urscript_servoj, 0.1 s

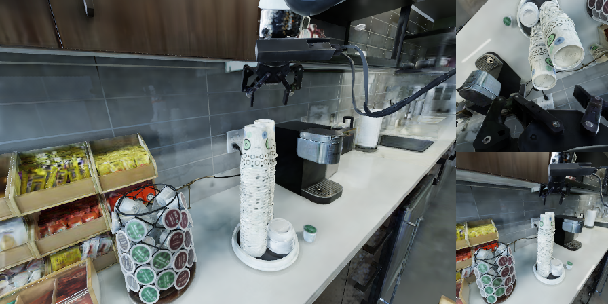R joints -1 -12 19 -93 -16 99 51, 542 122 480, 35 -22 -91, 54 84 1, 88. Camera 158 509 526, 80 -51 -32, -55 -83 -5
servoj([-0.0117, -0.2076, 0.3352, -1.6273, -0.2721, 1.7242, 0.8960])
rq_move(1)

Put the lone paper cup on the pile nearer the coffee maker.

servoj([-0.0202, -0.2048, 0.3394, -1.6239, -0.2693, 1.7241, 0.8931])
rq_move(0)
